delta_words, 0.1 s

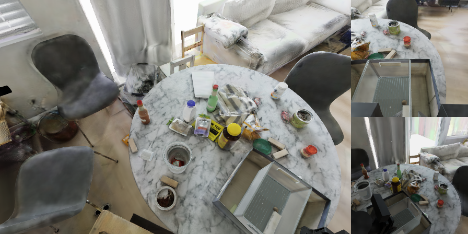R 376 574 -39, 58 51 64, 73 2 -68, 26. Camera 771, -1 85 53, 100 1 0

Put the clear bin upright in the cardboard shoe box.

done
